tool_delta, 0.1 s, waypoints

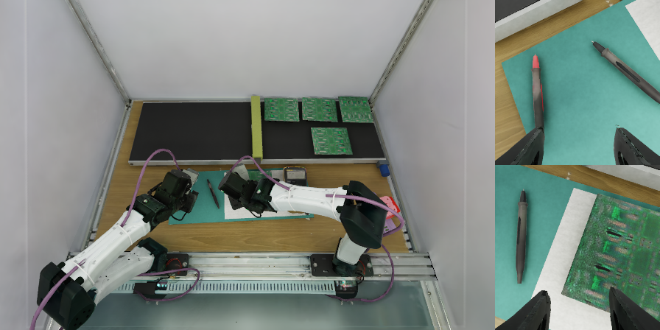R -28 838 389, -24 81 53, 92 2 39, 39. L -207 838 385, 11 79 60, 92 14 -36, 44. Camera 950, 0 86 51, 100 0 0

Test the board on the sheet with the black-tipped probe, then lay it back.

R495456517495496498499 L478464508487495489496
